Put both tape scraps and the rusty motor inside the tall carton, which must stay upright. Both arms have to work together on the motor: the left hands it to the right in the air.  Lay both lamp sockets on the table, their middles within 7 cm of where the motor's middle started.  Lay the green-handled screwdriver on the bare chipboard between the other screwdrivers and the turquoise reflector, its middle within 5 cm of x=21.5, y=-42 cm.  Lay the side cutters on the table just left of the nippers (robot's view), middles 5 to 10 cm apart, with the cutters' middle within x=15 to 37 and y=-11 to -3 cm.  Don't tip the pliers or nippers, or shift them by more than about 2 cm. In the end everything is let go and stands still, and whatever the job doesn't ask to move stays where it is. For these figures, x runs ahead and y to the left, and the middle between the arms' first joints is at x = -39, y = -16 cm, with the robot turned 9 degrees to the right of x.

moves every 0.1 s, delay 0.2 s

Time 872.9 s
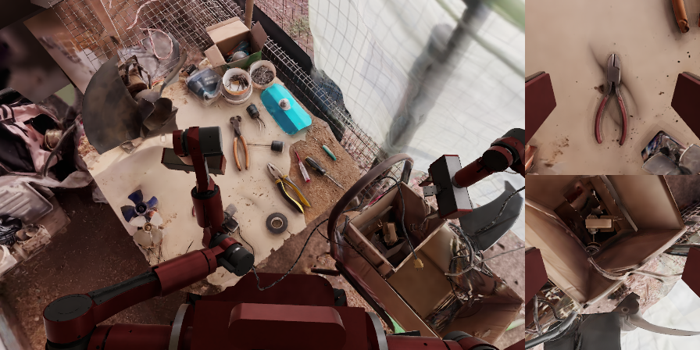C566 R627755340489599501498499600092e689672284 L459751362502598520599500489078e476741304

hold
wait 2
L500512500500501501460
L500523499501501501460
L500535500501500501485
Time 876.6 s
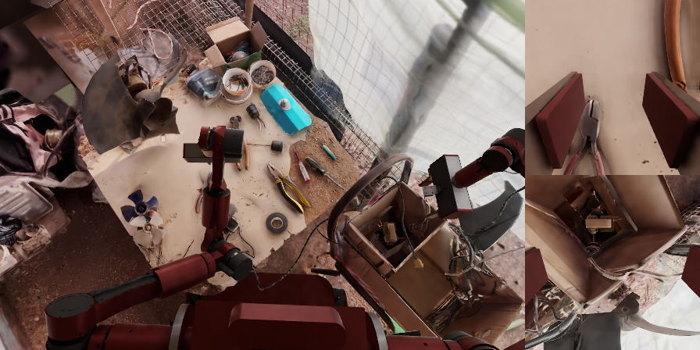C566 R627755340489599501498499600092e689672284 L466765374499597526600502498039e473748300

L491501482500504500500e491513497
L495501491
hold
hold
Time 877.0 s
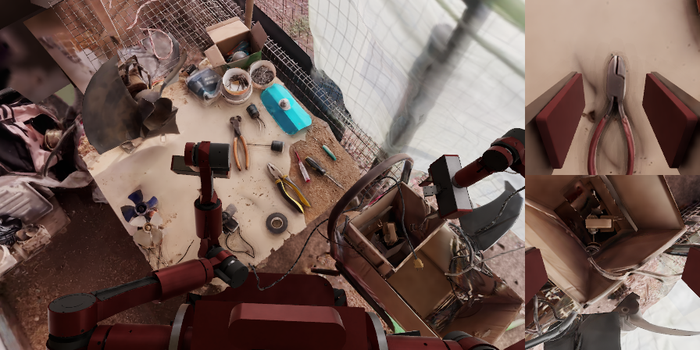C566 R627755340489599501498499600092e689672284 L460765365500597525600502491039e471753298

hold
L502509502
L503518502501501499500
L502521502
L500522502
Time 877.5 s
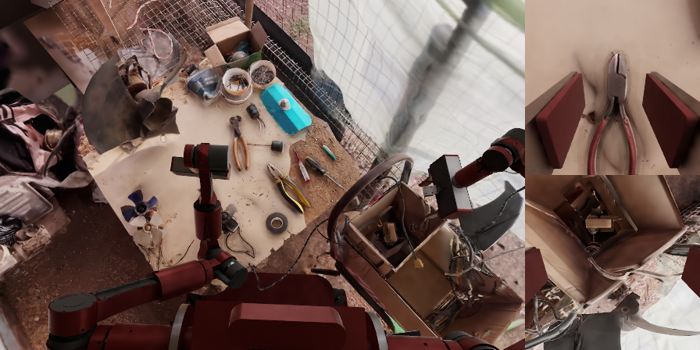C566 R627755340489599501498499600092e689672284 L461769366501597526600502490039e471755296

L500517501
L500512501
L500506501499500500461
L500502500500500500461
